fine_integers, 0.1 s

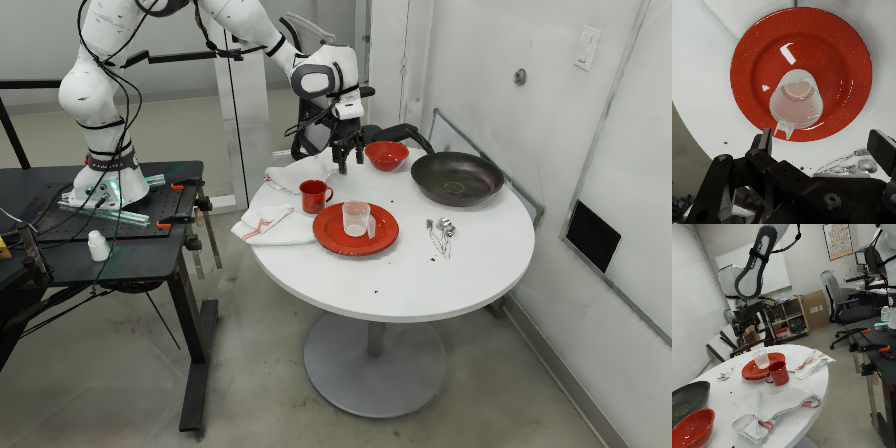R 681 -73 209, 11 -18 -98, 61 79 -8, 88. Camera 544 -1257 911, 6 80 -60, 100 -7 0
68101,-7335,20904,9429,28217,-2111,8760

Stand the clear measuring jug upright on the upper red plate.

68196,-7531,20982,9468,28035,-2188,8758
